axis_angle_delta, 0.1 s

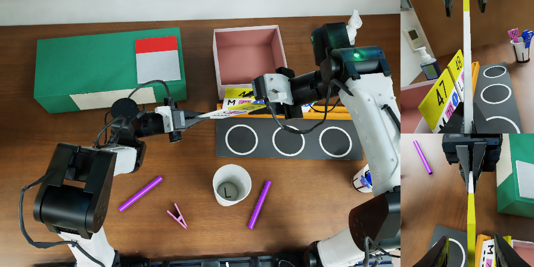R 333 -95 255, 6 77 -63, 95 14 26, 35. L 340 6 180, 12 -99 2, -96 -12 -27, 5. Camera 26 38 897, 35 -2 -93, -4 -100 1

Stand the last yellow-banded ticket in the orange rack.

right position: 0.0 0.5 -0.3; rotation: -0.58 0.44 -0.69 0.6; gripper: 3.6
left position: 0.0 0.0 0.0; gripper: 0.0
